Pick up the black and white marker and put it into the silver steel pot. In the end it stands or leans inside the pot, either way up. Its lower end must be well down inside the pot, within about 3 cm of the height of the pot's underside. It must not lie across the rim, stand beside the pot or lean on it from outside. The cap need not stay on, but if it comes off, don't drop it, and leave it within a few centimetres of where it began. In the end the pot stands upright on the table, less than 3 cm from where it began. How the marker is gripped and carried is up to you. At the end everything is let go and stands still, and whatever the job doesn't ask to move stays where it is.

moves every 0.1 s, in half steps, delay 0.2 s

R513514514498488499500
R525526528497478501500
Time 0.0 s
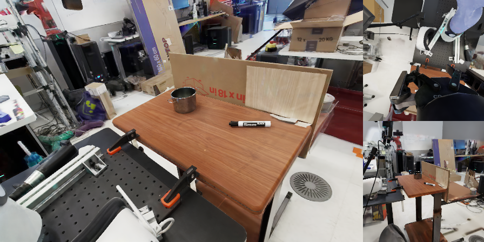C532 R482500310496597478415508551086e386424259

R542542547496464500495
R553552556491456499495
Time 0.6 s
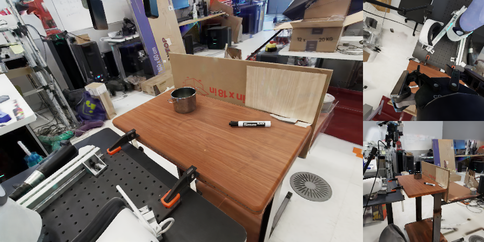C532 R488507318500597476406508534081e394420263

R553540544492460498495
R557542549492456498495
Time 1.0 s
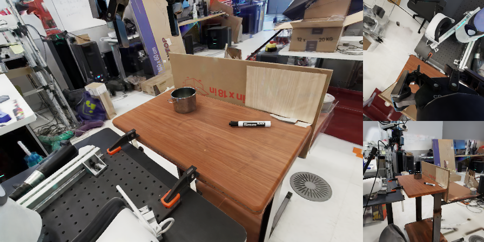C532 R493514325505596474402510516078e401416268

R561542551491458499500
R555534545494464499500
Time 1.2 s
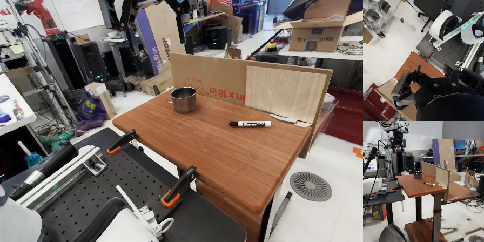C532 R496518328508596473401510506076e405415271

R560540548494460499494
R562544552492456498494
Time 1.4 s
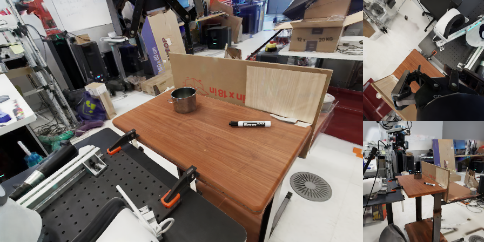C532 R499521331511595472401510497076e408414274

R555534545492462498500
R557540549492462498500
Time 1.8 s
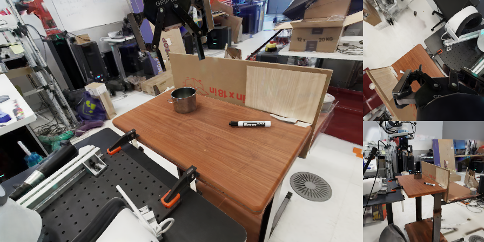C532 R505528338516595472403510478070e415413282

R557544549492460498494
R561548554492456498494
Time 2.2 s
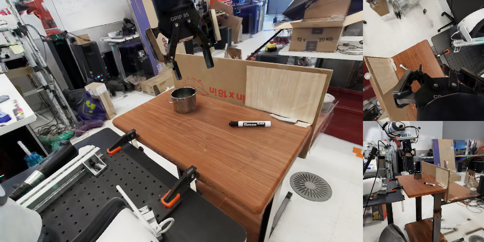C532 R510535344521594473409510460066e422413289

R560550553492458498500
R554540547492464498500
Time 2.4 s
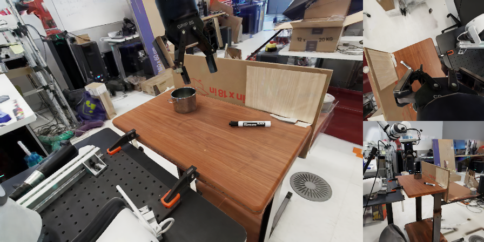C532 R513538347524594474413509452064e426414293

R555548548492460498495
R560554553492456498495
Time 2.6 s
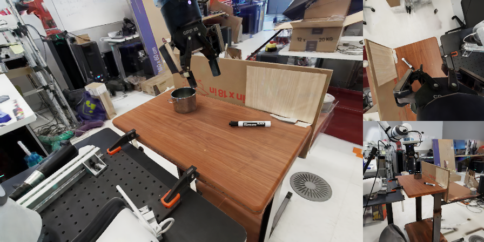C532 R516542351526593475418508444064e429415297

R552544546495462497500
R554552547494460499500
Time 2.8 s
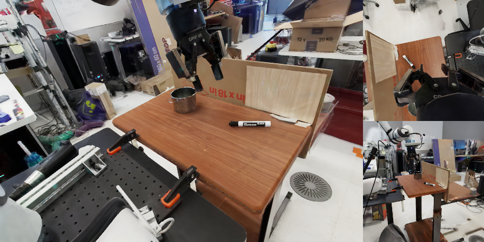C532 R519546354528593476423507436061e432416300

R556556551493458496500
R551546543495464497500
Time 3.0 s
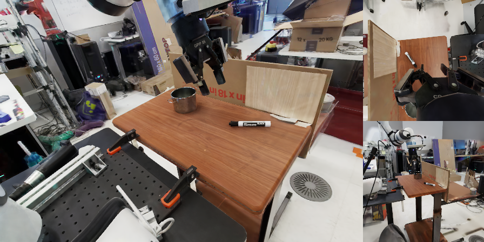C532 R521550357530593478430506429059e436418304

R552554546493460496494
R555560548493456496494
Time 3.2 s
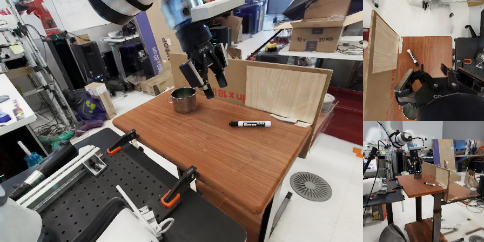C532 R524554360533592480437506423059e439419307

R550550541495462497500
R550558541495462497500
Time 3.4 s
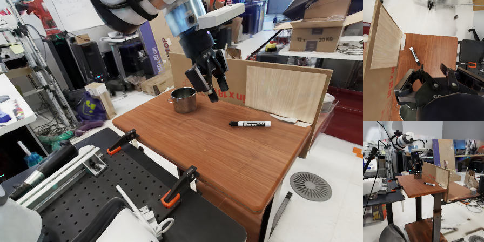C532 R525557362534592481442505419058e441421310

R550556538495464497500
R546554536495464497500
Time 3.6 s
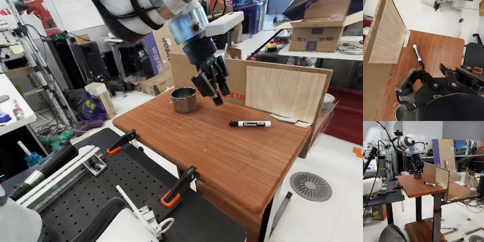C532 R528562365536592484452504413053e445424314

R540540527497472498500
R537534524497476498500
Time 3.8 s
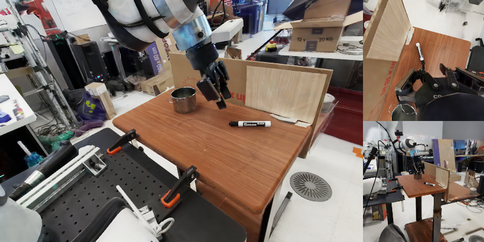C532 R530566367538592486459502409053e448426317

R534528522498478496500
R530524520499478497500
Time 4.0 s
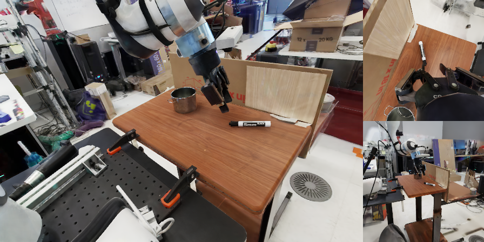C532 R531570369538591487465501406053e450429320

R528522516499480497500
R526520515499482497500
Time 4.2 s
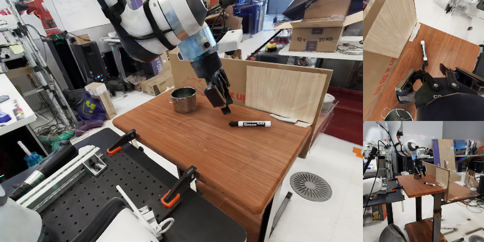C532 R533572370539591488469500405053e452430321

R524512511499488497500
R524510511499488497495
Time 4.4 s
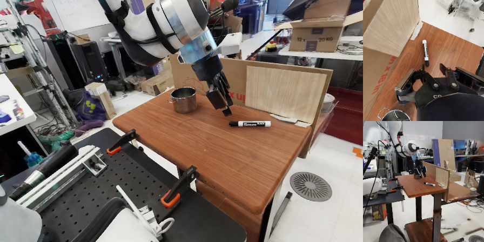C532 R533574371539591489473500404053e453432322

R523512513499488497495
R523514513501486498500
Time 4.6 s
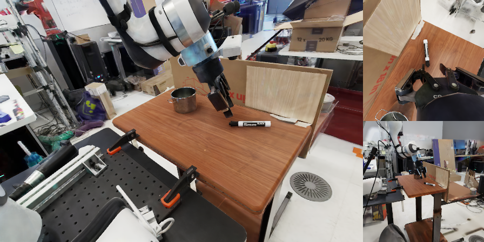C532 R534575371539591489474499403053e454433323

R522512510501486498500
R520508509502490497500
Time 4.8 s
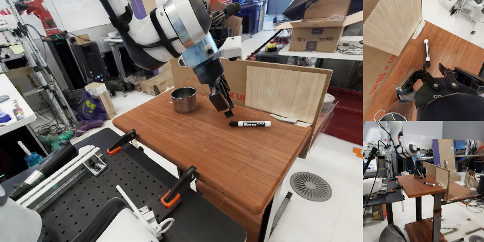C532 R534576372540591489476499403048e454433324

R519502507502492497500
R517498507502494497500
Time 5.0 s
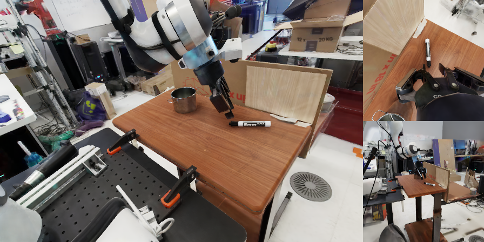C532 R534578372540591490478499402048e455434324

R515498506
R514496508
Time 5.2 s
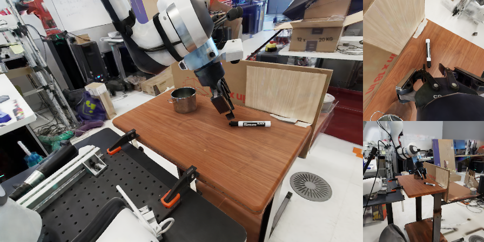C532 R535578372540591491479499402048e455434324

R513498505
R509500505
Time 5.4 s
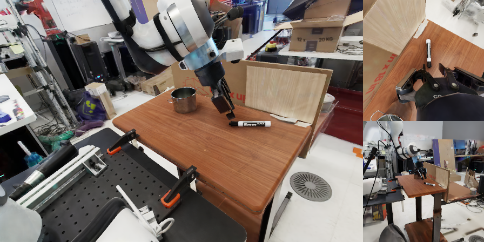C532 R535578372541591491480499402048e455434324

R503502502
hold
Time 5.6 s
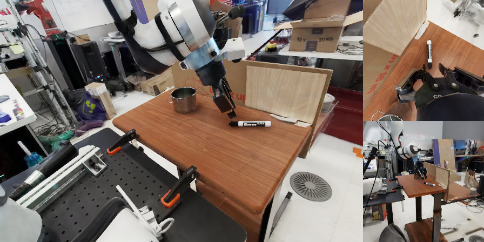C532 R536577373541591492481500402048e456435324

hold
hold
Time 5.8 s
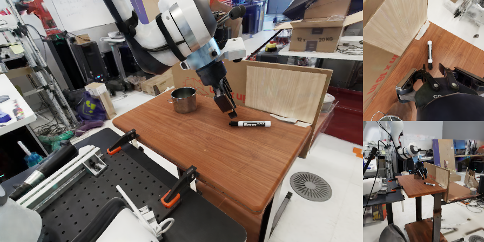C532 R537578373541591492482500402048e456435325

hold
hold
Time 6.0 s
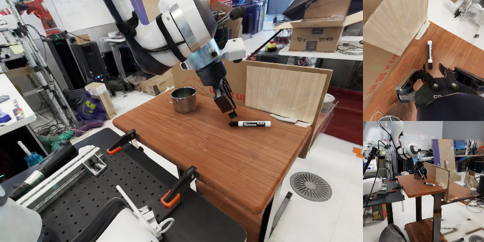C532 R537578373541591492482500402048e456435325

R513514498
R522526494
R529534494
R526532494
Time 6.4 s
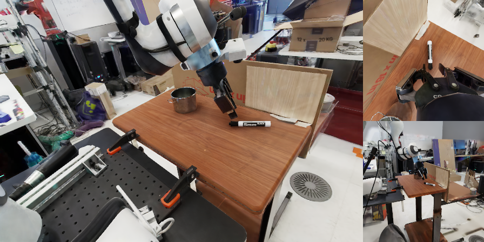C532 R537578373541591492482500402048e456435325

R522530499
R518526501
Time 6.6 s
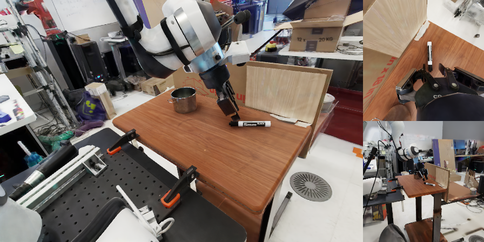C532 R539580372541591492481500402048e458437326

R515522502500502500500
R512520503
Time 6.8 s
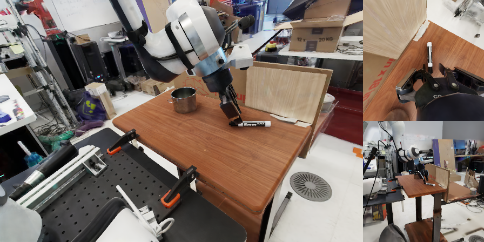C532 R540583371541591492481500402048e460439326

R512520503
R510514503
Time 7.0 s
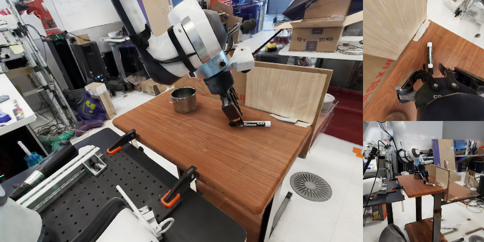C532 R541584371541591492481500402048e461440327

R509514501
R509516501
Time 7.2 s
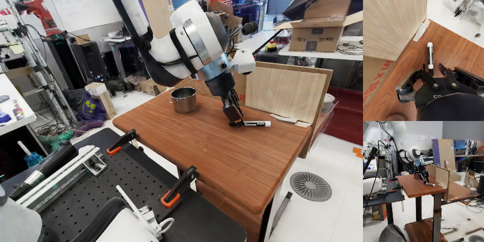C532 R542586371541591492481500402048e461441328

R507512500
R506508501
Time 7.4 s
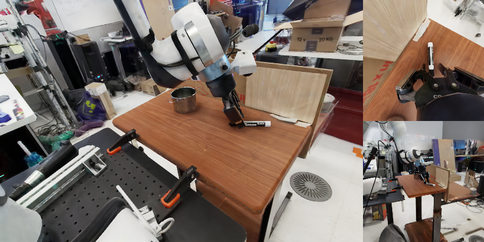C532 R543587371541591492481500402048e462442328

R503504502
R503502502
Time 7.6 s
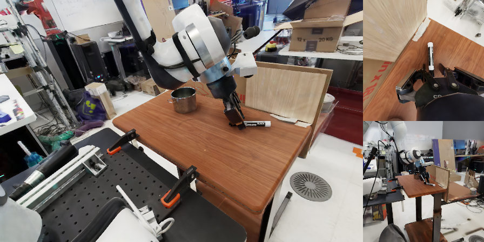C532 R543588371541591492480500402048e462443328

hold
hold
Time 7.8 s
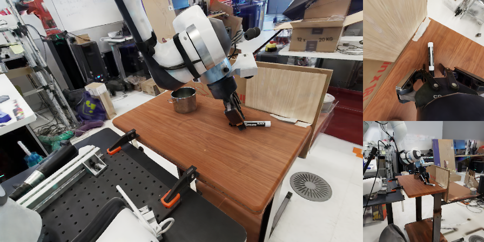C532 R543588371541591492480500402048e463443329

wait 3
R500500500500500500460
R500500500500500500460
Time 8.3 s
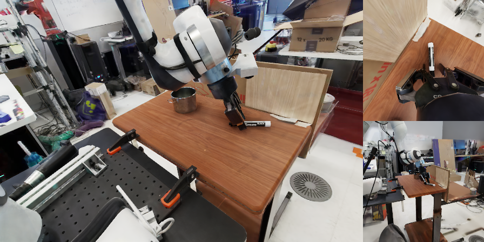C532 R543588371541591492480500402048e463443329

R500498500500500500460
R500500500500500500464
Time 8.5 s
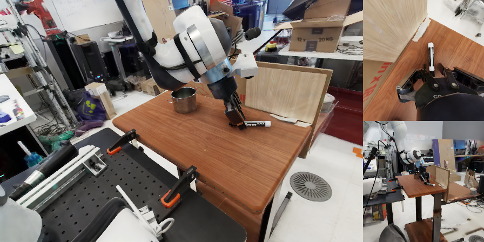C532 R543588371541591492480500402041e463443329

R500500500500500500473
R500500500500500500482
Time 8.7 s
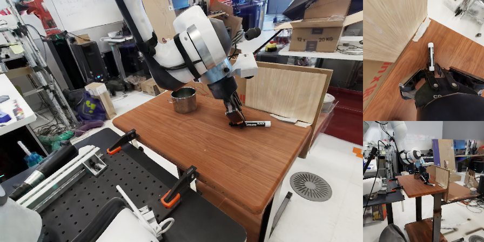C532 R544588371541591492480500402023e463443329

R500500500500500500484
R500500500500500500484
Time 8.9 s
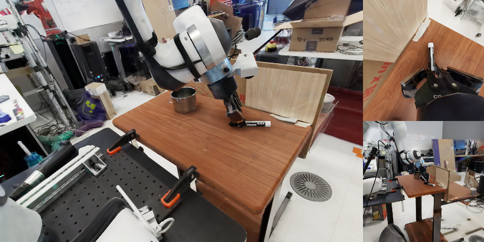C532 R544588371541591492480500402016e463443329

R500500500500500500484
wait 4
R495466504504506509490
R489434507508510518490
R470394520513514530490
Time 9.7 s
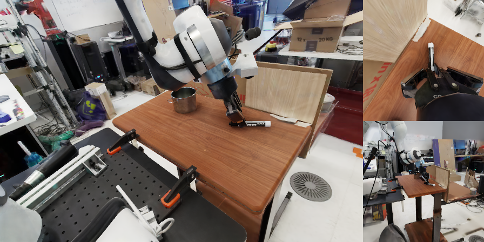C532 R544588371541591492480500402016e463443328

R453362526514516540490
R424354539515516546490
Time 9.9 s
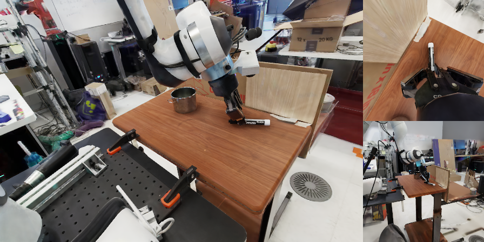C532 R544585373537593494476503403016e464442325

R399360548516514548490
R388392551513512545490
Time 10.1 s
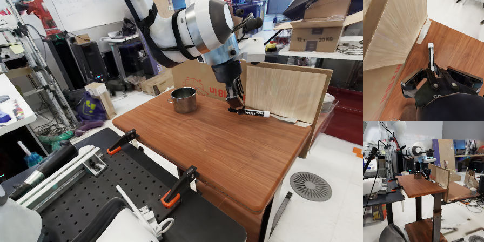C532 R543576377528596497470506405016e463437319

R387420548511508541490
R393442545510506538490
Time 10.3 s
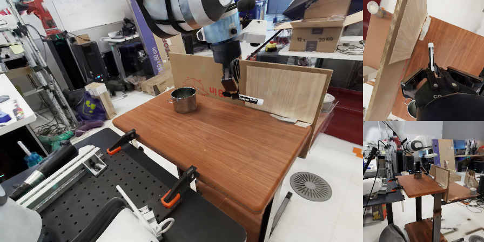C532 R538566381518598501464508407016e461432314

R419462529508504530490
R423466534508504530490
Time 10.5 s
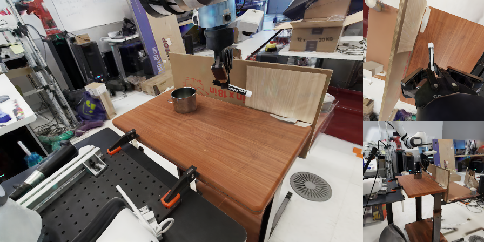C532 R531560386510599504460508409016e458430312

R420466539510504531490
R409460549512506535490
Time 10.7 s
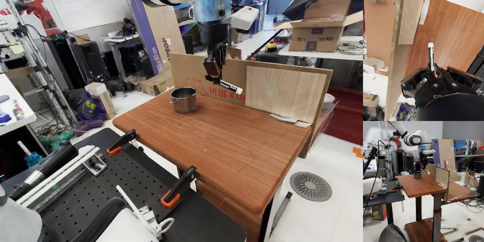C532 R526557389504600506457508410016e457429311

R421464540509502528490
R420466542511502529490
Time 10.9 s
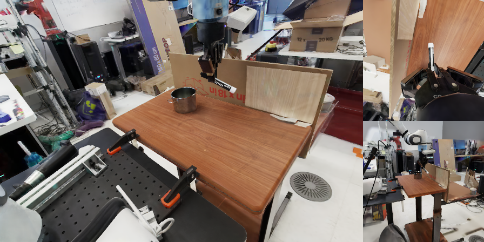C532 R522556392498600509454507412016e456428311

R413468547513504530490
R405468554513504533490
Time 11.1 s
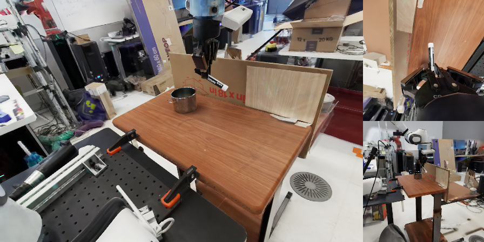C532 R518554396493599512451507413016e456428311

R419472544511502529490
R418476545511502529490
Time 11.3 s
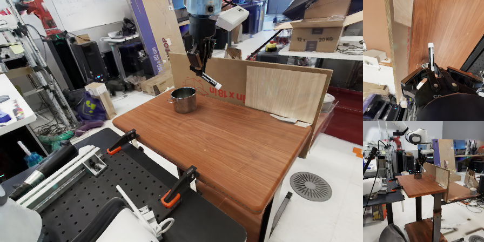C532 R514553400488598515448507415016e456428311

R413480551513504530490
R408484555515504534490
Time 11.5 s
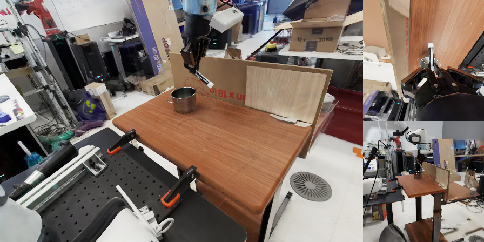C532 R509551403483597518445506416016e455428311

R418486550513502530490
R426492545512502528490
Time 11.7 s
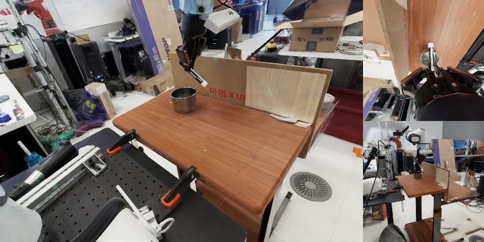C532 R504550407478595521443505418016e455428312

R435494541511500525490
R440496537509500524490
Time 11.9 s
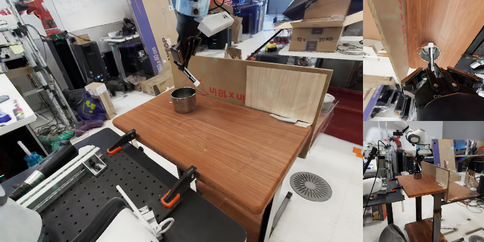C532 R500550410474593524441504419016e455428312

R443494534510500522490
R448494530510500519490
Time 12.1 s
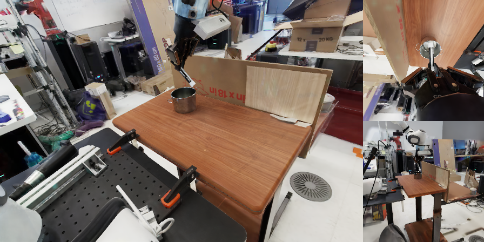C532 R497550413471592526439503420016e456429313

R458492524509498517490
R463492520508498514490
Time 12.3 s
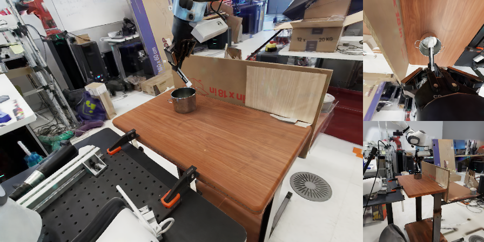C532 R494551415468591528438502421016e457430313

R463492520508498514490
R462492522508498514490
